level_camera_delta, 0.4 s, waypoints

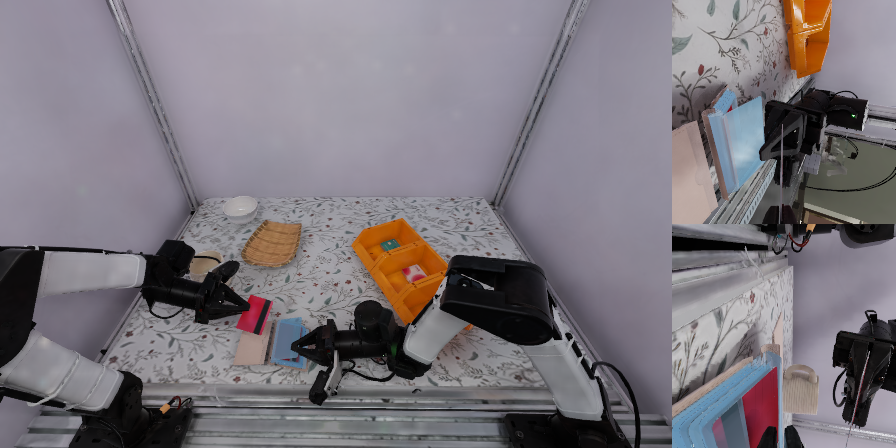R -91 607 315, -98 20 5, -20 -98 1, 3. L -207 541 372, 94 33 -5, 33 -94 -1, 0. Camera 666, -1 64 77, 100 1 0

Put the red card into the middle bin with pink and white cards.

R500506500498501472497 L543485534496487517499
